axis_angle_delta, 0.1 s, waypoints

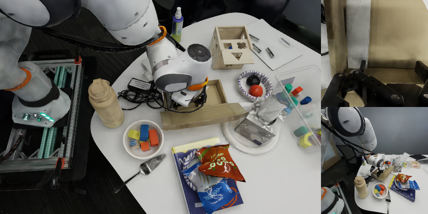R 542 -22 15, 0 -2 -100, 99 11 0, 86. Camera 409 -407 804, 3 45 -89, 100 -6 0

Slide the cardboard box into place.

position: -1.0 0.0 0.9; rotation: 0.32 0.00 0.95 1.8
